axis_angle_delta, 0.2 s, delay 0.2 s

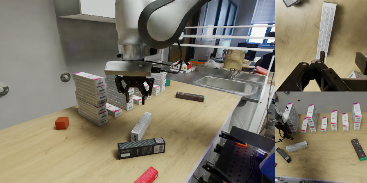R 478 188 132, 5 -15 -99, 89 45 -3, 59. Camera 135 569 365, 62 -70 -35, -75 -66 2

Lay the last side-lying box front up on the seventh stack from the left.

position: -3.0 -0.2 -4.4; rotation: -0.18 -0.30 -0.94 7.0; gripper: 5.9
